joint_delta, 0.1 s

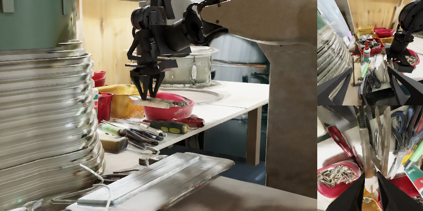R joints -58 -16 92 96 30 -10 85, 401 137 92, -3 -1 -100, 29 96 -2, 30. L joints -53 2 17 -144 8 23 17, 306 276 218, 92 -14 -37, -15 -99 0, 89. Camera -266 1048 275, 56 -81 -18, -82 -57 0

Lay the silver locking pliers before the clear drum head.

R485431493569501494504470
